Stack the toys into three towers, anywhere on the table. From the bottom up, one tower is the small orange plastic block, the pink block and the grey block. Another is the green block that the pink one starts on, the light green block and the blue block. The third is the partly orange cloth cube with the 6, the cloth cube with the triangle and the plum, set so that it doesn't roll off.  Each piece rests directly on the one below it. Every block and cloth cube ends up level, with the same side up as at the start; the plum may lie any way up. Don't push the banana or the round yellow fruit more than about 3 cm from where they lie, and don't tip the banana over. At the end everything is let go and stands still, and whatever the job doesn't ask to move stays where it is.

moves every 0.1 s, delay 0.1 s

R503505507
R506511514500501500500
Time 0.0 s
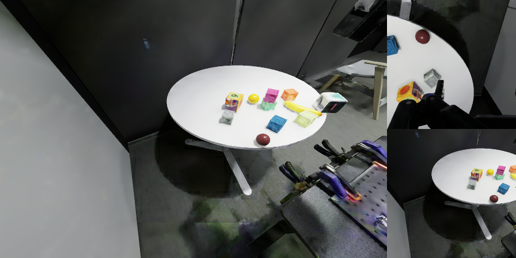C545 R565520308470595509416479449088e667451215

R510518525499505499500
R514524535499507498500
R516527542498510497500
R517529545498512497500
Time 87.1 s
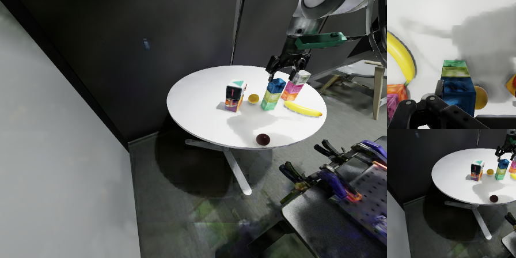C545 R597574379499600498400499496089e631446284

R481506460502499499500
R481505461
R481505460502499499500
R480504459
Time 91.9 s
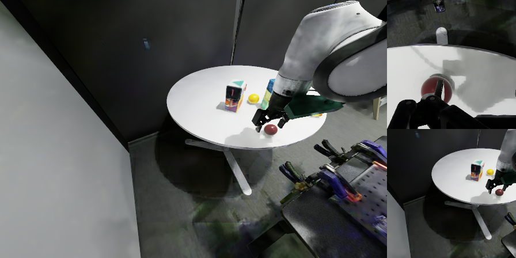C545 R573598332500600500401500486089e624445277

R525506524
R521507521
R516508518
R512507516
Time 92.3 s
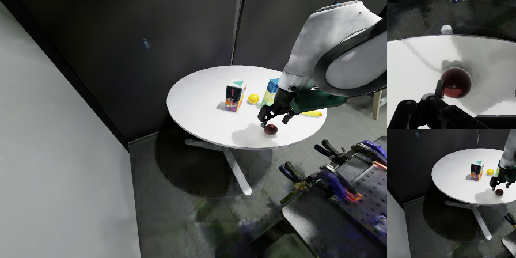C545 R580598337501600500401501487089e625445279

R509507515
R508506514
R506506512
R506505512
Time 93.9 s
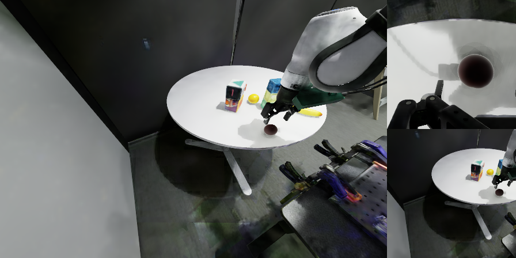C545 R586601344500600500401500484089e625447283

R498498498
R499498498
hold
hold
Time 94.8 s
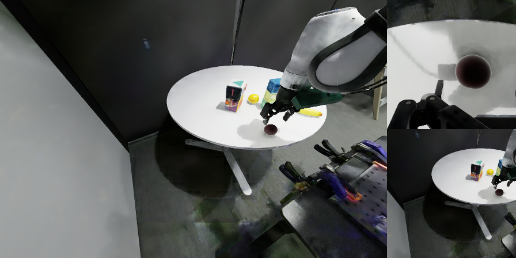C545 R585601344500600500401500485085e625447284

R499519501501500501490
R500525500
R501522499
R501521500
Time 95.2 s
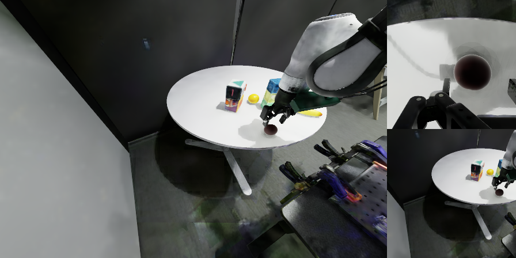C545 R585604344499600501401499485074e624448286

R501519501
R501517502
R501516503
R501516504
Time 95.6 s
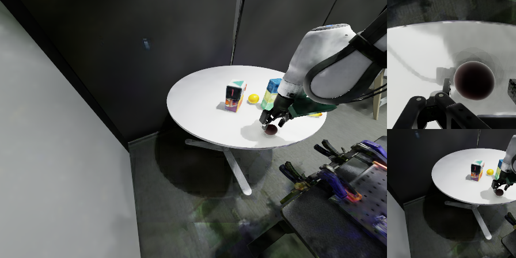C545 R585609343498600500401498485074e622450289

R501514505
R501513504
R501511504
R502509503500500498495
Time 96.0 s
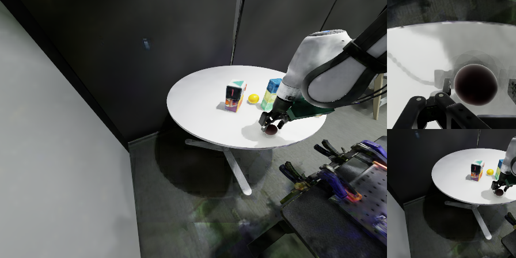C545 R585611343498600500401498485074e622452291

R502507502500499498495
R502506502500499498490
R502505502500499498494
R502505502500499498460
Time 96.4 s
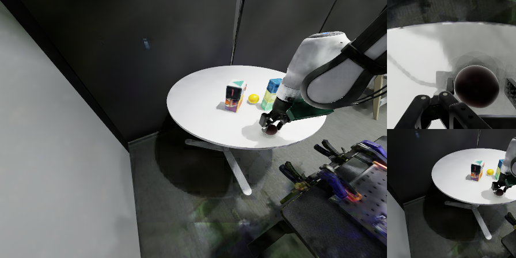C545 R585611343498600500401498485065e621452292

R502505502500499498460
R502505502500499498460
R502505501500499498460
R501505500500500498460
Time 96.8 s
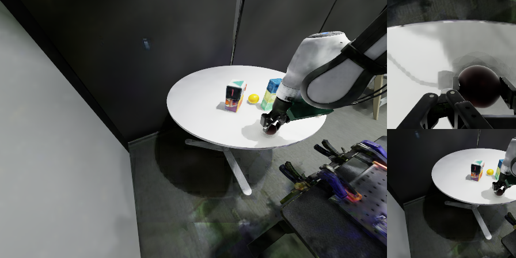C545 R585611344499600500401499484054e621452292

R501505499499501499460
R501505498
R501505498
R501505498
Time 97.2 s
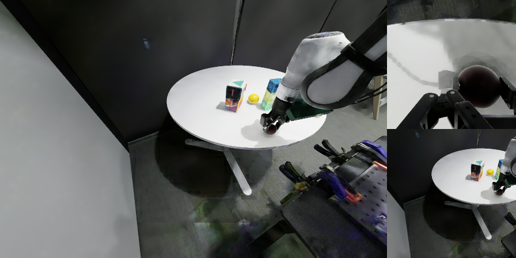C545 R585611344499600501401499483054e621452291

R501505498
R501505498
R501505498
R501505498
R501505498
R501505498
R501505498
R501505498
R501505498
R501505498
R501505498
R501505498
R501505498
R501505498
R503496496498501499490
R504488494497501498490
R503471495497501498490
R502454496498501499490
R498437503
R494427508
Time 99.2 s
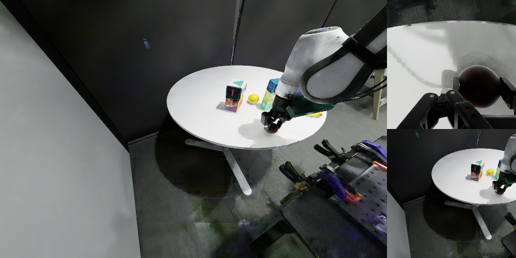C545 R586608344502600498401501483054e622450289

R489425514
R486428518
R482436524
R479443528500500503490
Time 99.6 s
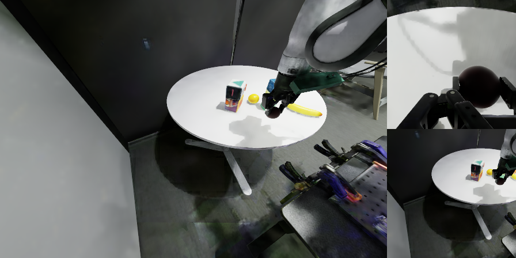C545 R583589351502600499401502485054e627444279

R476453532
R475460534
R475467535
R474472537
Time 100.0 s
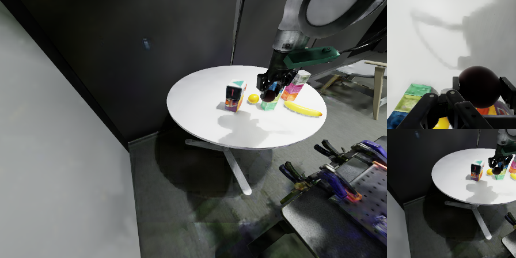C545 R577576361502600501401502485054e628444277

R473478539498499502490
R473482540498499502490
R473484540498499502490
R474486541497499502490
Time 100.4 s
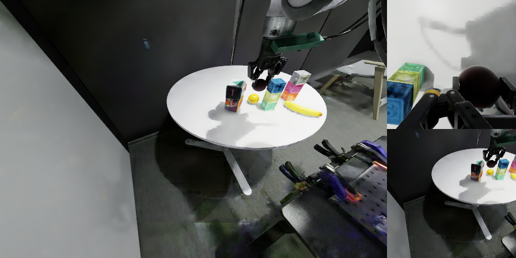C545 R571570372501600502401502486054e625446282

R474486541497499502490
R474487542498499502490
R474489541498498502490
R476490537498498502490
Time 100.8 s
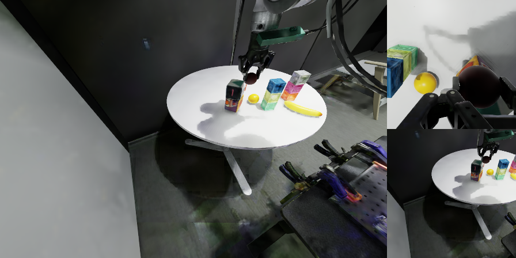C545 R564567384501600501401502486054e621451290

R480491531498498501490
R483494525498498501490
R485495521
R488495517
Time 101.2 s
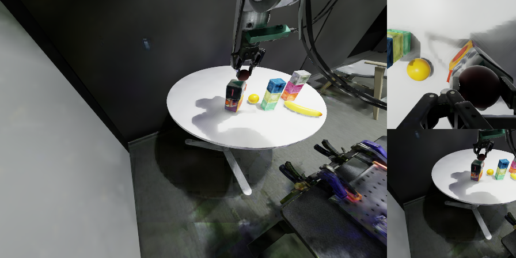C545 R559567393501600501401501486054e617457297

R489495514
R491494511
R493493508
R494494505
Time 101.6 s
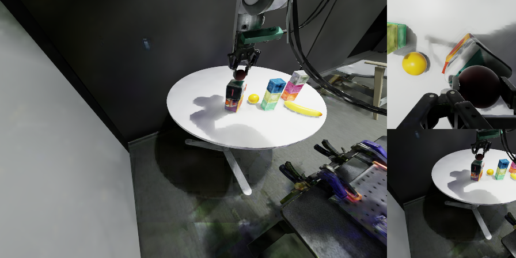C545 R557569397501600500401501486054e616461301

R495496504
R495497503
R496496502
R496494502
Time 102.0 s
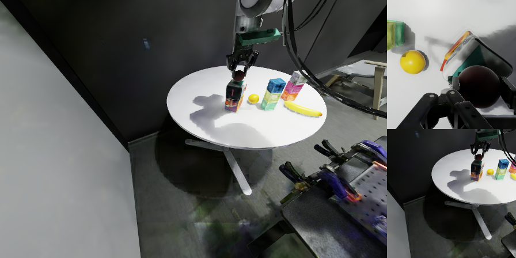C545 R556570398501600500401501486054e615462302

R497492501
R497490500
R497489500
R497489500
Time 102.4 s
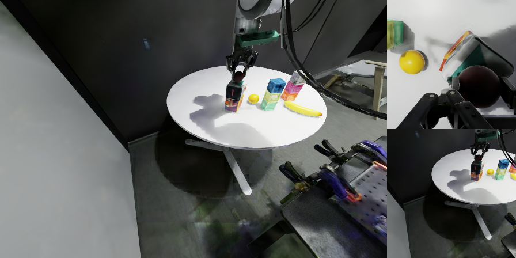C545 R556571399501600500401501486054e615463303

R498491499
R498493498
R499496497
R499497496
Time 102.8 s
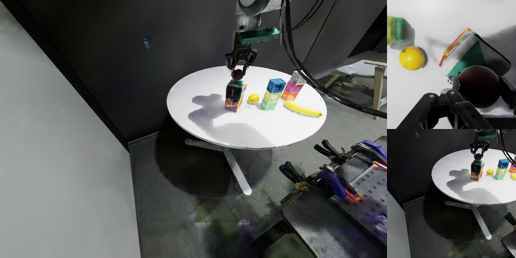C545 R556569399501600500401501484054e615463303

R499498496
R500498496
R501499497
R501499498
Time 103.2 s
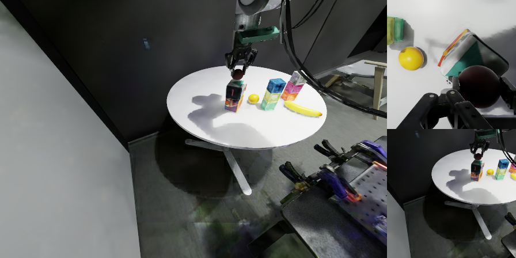C545 R555568399501600500401501484054e615463303

R501500498
R501501497
R500501497
R500501498
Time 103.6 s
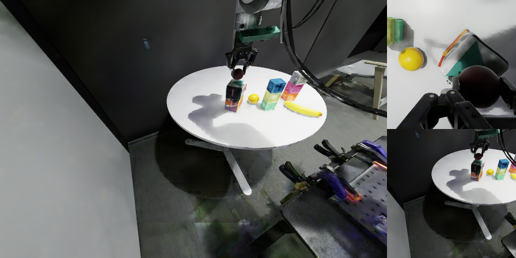C545 R555568399500600500401500484054e615462302

hold
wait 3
R499504500
R498507500501500501490
R497507500
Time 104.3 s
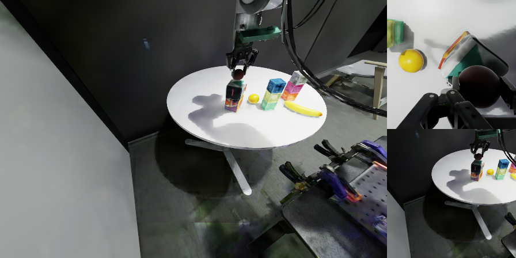C545 R556568398501600499401500484054e615462302

R497508500
R497509501
R497508501
R497507502
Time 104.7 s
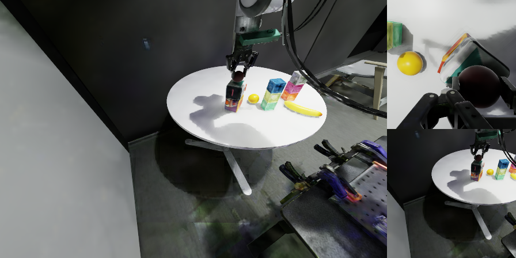C545 R556570397500600499401500484054e615462302

R497506503
R496505504
R496505504
R496505504
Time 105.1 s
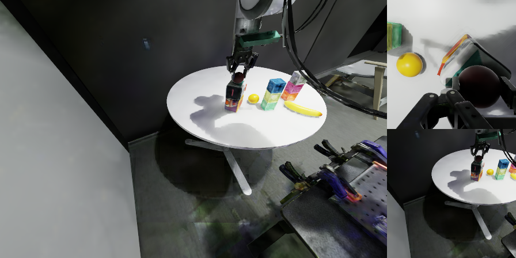C545 R556571397500600499401500484054e615462302

R496506504
R496505504
R496505504
R496504505502500501520
R496504505502500501520
R496504504501500501520
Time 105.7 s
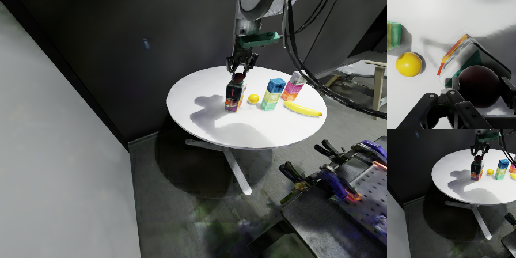C545 R556572397500600500401500484058e615462302

R497503503501500500512
R498503502
R498503502
R499502501
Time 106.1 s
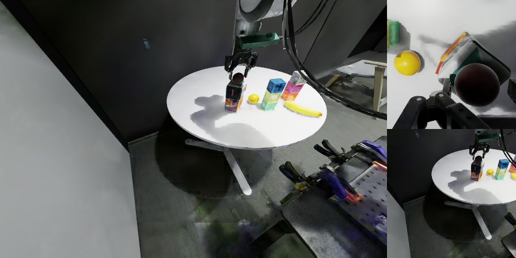C545 R555572397499600500401499484074e615462302

hold
hold
hold
R500499502
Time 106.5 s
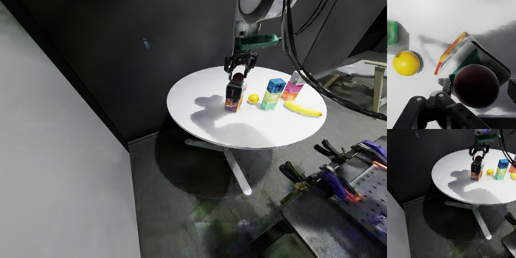C545 R555573397499600500401499484074e615463303

R501499502
R501499502
R501499502
R501499502
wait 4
R502491497499501499514
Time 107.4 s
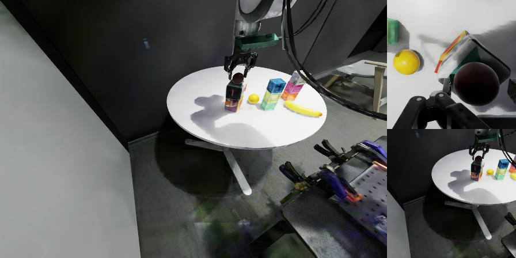C545 R555573398499600501401499484074e615463302

R503482495498501499514
R503466495498501499511
R503452495
R503446495
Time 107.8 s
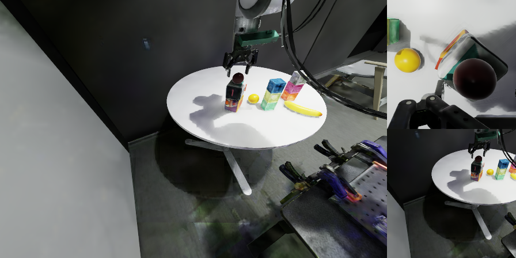C545 R554569398500600501401500484088e615462302

R503446495
R502458494499500500500
R502470494
R502483493
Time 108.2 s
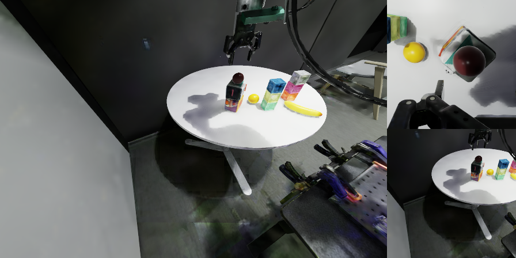C545 R554555399500600501401500484088e616459299

R502492493
R503496493
R503496493
R503496493
R503496493
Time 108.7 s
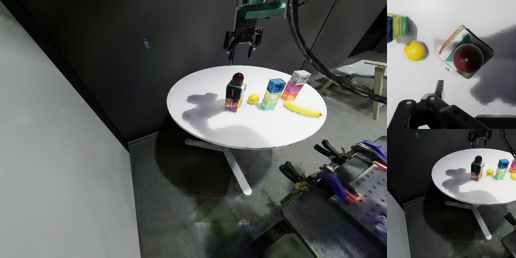C545 R554552399500600501401500484088e617459299

R502496494
R501496495
R501497496
R500498497
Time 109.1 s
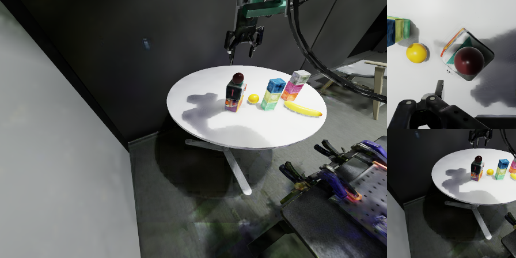C545 R555552398500600500401500484088e617458298

R500500498
R500501498
R500502499
R501502499
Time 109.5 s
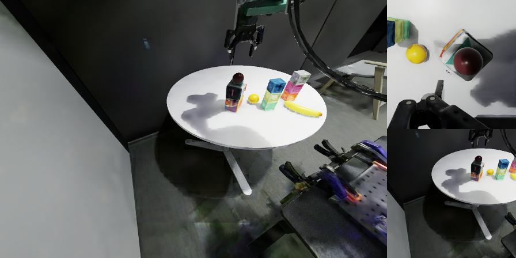C545 R555551398500600500401500485088e617458298

R501502499
hold
hold
hold
hold
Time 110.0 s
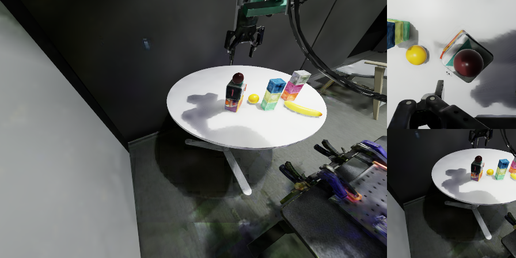C545 R555552397500600499401500485088e617458298

hold
hold
hold
hold
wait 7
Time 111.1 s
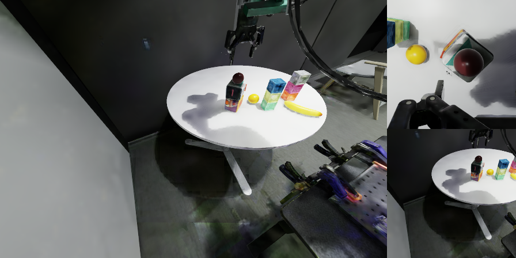C545 R555551398500600500401500484088e617458298

done
